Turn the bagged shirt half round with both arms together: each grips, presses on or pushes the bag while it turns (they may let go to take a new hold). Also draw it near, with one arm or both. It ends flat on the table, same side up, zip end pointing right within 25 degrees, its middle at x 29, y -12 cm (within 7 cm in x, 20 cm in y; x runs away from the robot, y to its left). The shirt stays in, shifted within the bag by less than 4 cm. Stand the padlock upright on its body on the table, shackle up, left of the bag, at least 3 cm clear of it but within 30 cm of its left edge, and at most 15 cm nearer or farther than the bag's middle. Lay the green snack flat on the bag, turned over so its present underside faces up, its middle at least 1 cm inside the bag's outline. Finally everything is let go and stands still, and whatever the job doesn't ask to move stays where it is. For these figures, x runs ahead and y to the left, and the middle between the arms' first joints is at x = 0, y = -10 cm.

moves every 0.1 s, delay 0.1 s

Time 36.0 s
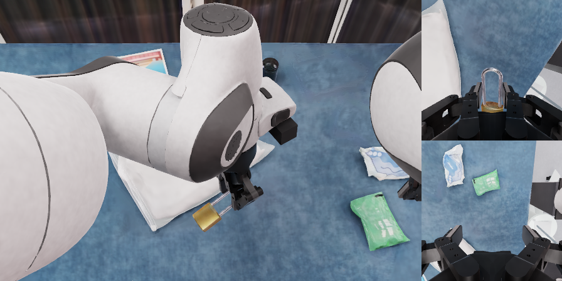C561 R562634313499600498500498400085e565547196 L507665315513598486547481414029e450541237

L458487492507508485490
L462490492505509482490
L472493493504508484490
L468494493504508483490
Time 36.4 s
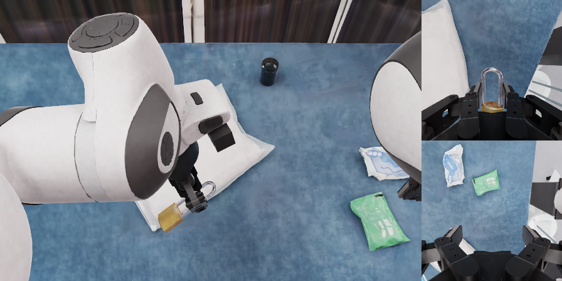C561 R562634313499600498500498400085e565547196 L495664313525596489538480410029e449540225

L467493492504509481490
L475491492504508483490
L472490491504509481490
L470489491504510479490
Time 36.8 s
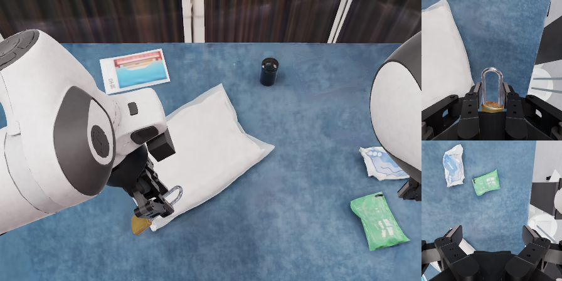C561 R562634313499600498500498400085e565547196 L482665312539591490526479406029e445540221

L478488492503508482490
L473489493504508480490
L470488494505509478490
L477488496504508481490
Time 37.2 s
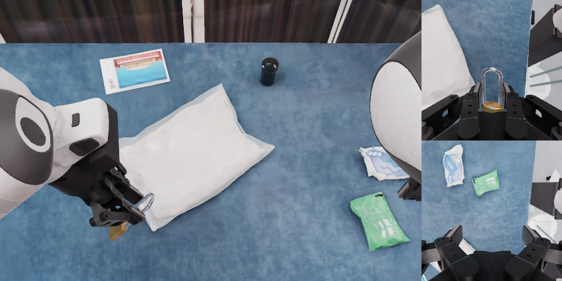C561 R562634313499600498500498400085e565547196 L472664308553584488513478403029e442539221

L472489497504508480490
L470491498504509478490
L477493500503508481490
L471496502503508480490
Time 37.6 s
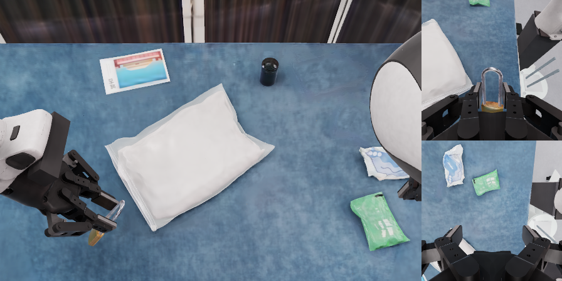C561 R562634313499600498500498400085e565547196 L463662305566574487502481402029e438539223

L465497504503510478490
L472497506502509482490
L465504507502510481490
L461509505503512480490
